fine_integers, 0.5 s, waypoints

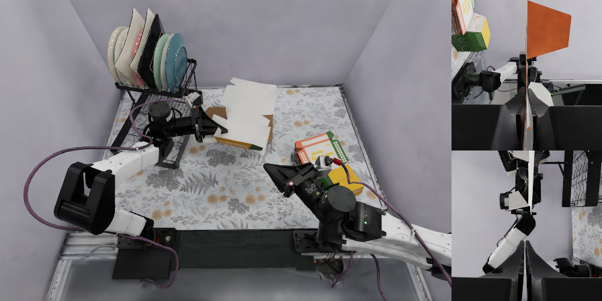R 144 -94 297, 82 57 0, -1 0 -100, 0. L 272 34 288, 19 -98 0, 1 0 100, 2. Camera -140 6 849, 52 3 -86, 2 -100 -2
14443,-9396,29718,-14399,7536,-7453,31,27157,3376,28801,15673,1540,1403,164

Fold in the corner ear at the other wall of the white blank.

15332,-9439,30380,-14259,7758,-7639,0,27203,3360,28543,15736,1631,1314,0
